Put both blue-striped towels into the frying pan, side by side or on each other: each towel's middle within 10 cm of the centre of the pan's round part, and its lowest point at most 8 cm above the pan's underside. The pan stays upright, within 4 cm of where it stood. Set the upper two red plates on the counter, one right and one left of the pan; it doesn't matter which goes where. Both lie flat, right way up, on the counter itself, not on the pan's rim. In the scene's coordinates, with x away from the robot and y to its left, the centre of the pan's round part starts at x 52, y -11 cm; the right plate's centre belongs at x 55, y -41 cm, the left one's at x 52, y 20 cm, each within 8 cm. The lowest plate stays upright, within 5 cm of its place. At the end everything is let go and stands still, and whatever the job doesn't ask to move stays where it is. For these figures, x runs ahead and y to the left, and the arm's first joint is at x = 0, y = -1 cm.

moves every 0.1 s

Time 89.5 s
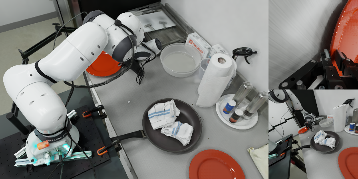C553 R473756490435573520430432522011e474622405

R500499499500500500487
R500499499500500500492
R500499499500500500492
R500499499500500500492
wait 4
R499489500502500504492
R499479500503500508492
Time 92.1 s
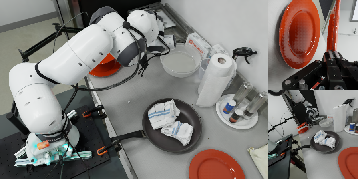C553 R475721489415545526457411514001e483614394

R502495502
R501498501
hold
hold
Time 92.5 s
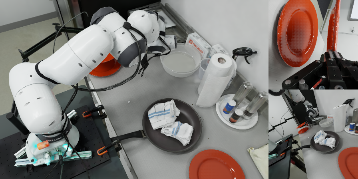C553 R475720489414544527459410514001e483614393

hold
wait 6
R503501494499504499499
R506500487499509499499
R511498477498516497499
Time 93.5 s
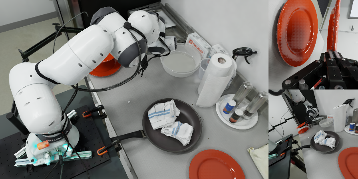C553 R476720489415543531460410515001e484612392

R515496467497522496499
R516492459496525495499
R514488455495526495499
R512487453494526494499
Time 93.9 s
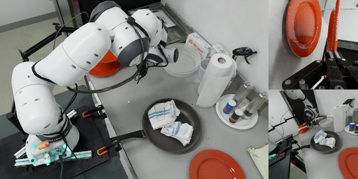C553 R483720481426545550464410526001e485602383

R510487453494525494499
R509488452494525493499
R509489453494525494499
R509489452493525494499
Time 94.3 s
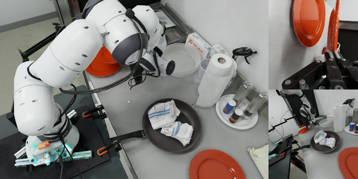C553 R487718471443549567470413538001e484589374

R510489453493525494499
R511490453493524494499
R511491453492524495499
R512492454492524496499
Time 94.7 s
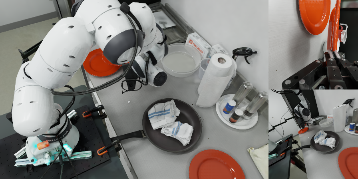C553 R492717460464553577480415549001e480580367

R513493455491524496499
R513494455491524497499
R513495456491523497499
R513495456491523497499
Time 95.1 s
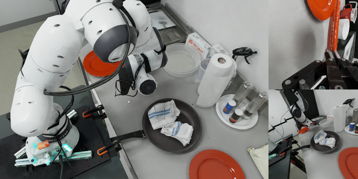C553 R497718449486559580493419559001e476574362

R513496456490523498499
R513496456490523498499
R514495456491523498499
R514501457491522498499
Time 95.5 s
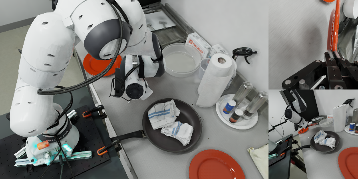C553 R502718438506565576509424564001e473571361

R514508457491522498499
R509522466493515499499
R503534476495508499499
R498540486496502500499
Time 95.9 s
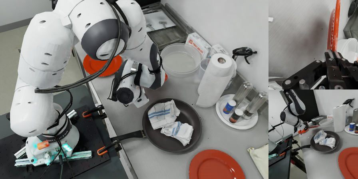C553 R505723429519568570519427566001e473571360

R496543493
R497543496
R499541496
R499539495
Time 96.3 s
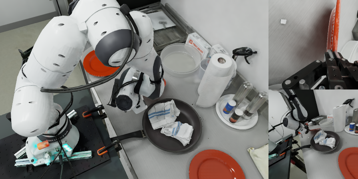C553 R504734427519569570519427566001e480578362

R499537495
R497537493
R496538492497499500499
R495538491496499501499
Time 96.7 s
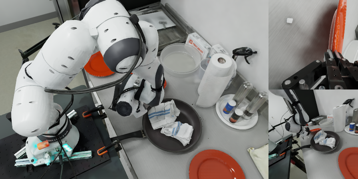C553 R505741426521567571519426564002e485585363

R494537491496498501499
R494536491496498501498
R493534491496498501498
R493534491496498502497
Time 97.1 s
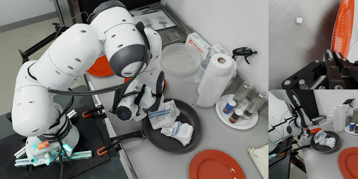C553 R505747425521567572519425564003e488590364

R492534491496498502497
R492529492496498502497
R492523493496497502497
R492518494495497502516
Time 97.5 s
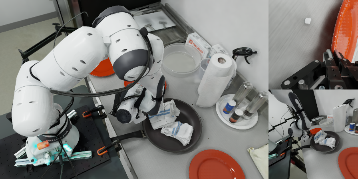C553 R505751424522567571519425564004e490594364

R493515495495497501516
R492513495496497501515
R493512495496497501506
R494509496496498501500
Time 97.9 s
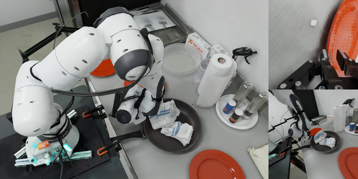C553 R503754423520568570519427566020e490595365

R497505497497499501500
R499502498
hold
hold
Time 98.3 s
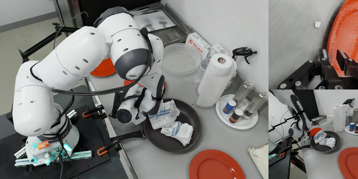C553 R503755423519570569518428567020e490596366

hold
hold
R498497494
R496496489
R496484486499500501506
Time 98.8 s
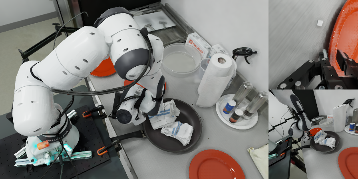C553 R503755422519570568519429568020e490595366

R497470486497500501506
R501450491495499502514
R504432496493500502509
R505421501493500503517
